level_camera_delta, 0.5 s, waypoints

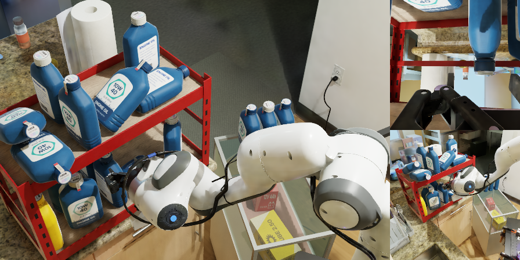R -198 1064 890, -44 44 78, -87 2 -50, 70. Camera 1315, 0 72 70, 100 0 0

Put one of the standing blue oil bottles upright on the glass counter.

R466503518509502507499
